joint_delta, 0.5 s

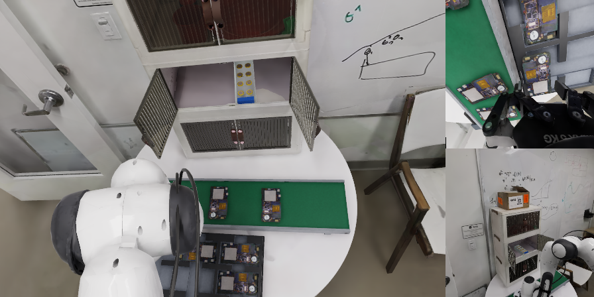R joints 5 54 13 -121 -39 177 -28, 449 254 89, 2 16 -99, -98 17 1, 70. Camera 166 -185 1166, 50 20 -84, 14 -98 -15

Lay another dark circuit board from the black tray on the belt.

R512565500550455497428511
